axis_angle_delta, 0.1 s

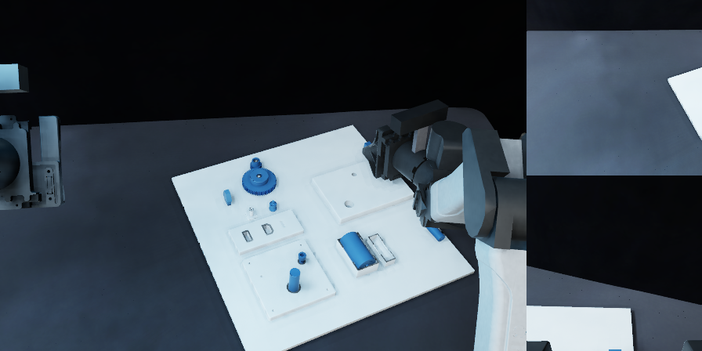R 575 -282 31, 93 33 -17, 34 -94 0, 31. L 338 243 220, 72 -3 -69, -3 -100 0, 74. Camera -119 3 709, 69 -8 -72, -10 -99 1

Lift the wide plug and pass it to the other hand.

right position: 0.0 0.0 0.0; gripper: 3.0
left position: 0.0 0.0 0.0
